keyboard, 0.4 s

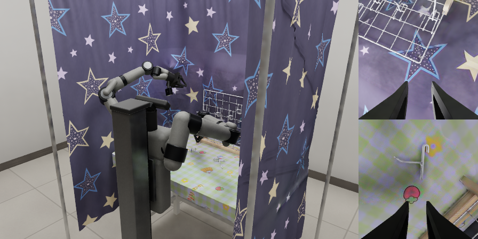R 113 765 1726, -8 96 25, -5 -26 97, 21. L 26 442 1807, 76 54 36, -62 42 66, 27. Base. Camera 857, 0 34 94, 100 0 0

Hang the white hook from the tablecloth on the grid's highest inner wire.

R> a5 f9 w8 k1 e2 j4
